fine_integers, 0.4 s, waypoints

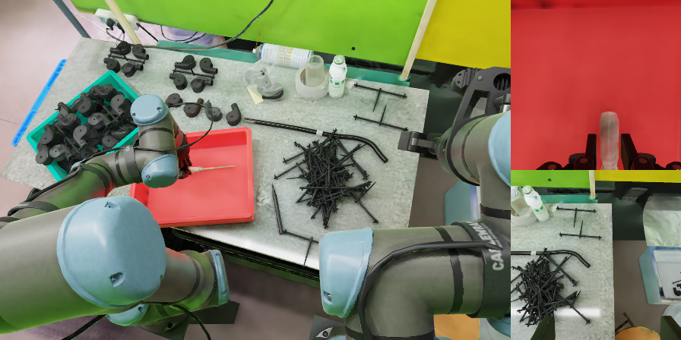R 367 -287 412, 46 1 -89, 1 -100 0, 88. L 360 295 34, -2 6 -100, 95 32 0, 24. Camera 62 -150 957, 33 24 -91, 29 -95 -15
36664,-28747,41191,-30460,-201,-7471,8758,35968,29477,3379,-18017,-25066,-586,2418

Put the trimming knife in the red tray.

36665,-28747,41191,-30460,-202,-7471,8760,36053,29561,4680,-18025,-25075,-629,2398
